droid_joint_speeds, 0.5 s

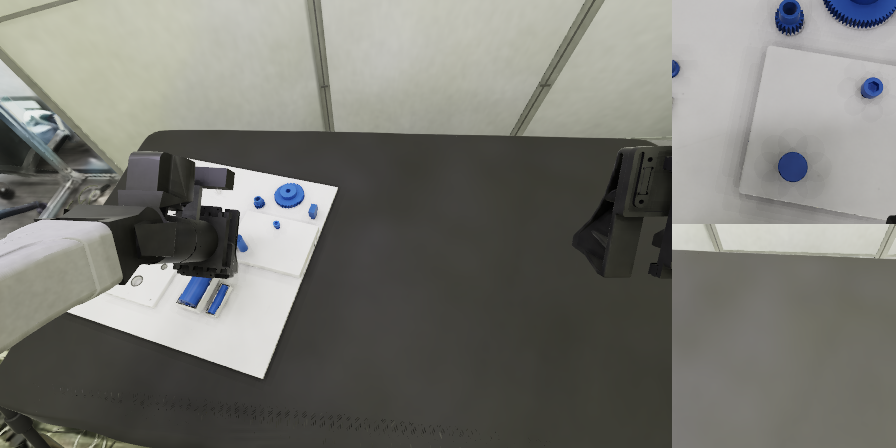R joints 1 71 72 -41 0 0, 338 -246 238, 76 1 -65, 2 -100 0, 73. L joints -3 103 68 -25 1 2, 398 232 51, 50 -3 -86, -8 -100 -1, 33. Camera 161 7 526, 57 8 -82, 4 -100 -6

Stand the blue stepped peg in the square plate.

[0.00, 0.00, 0.00, 0.00, 0.00, 0.00, 0.01, 0.00, 0.00, 0.00, 0.01, 0.00, -0.01, 0.55]
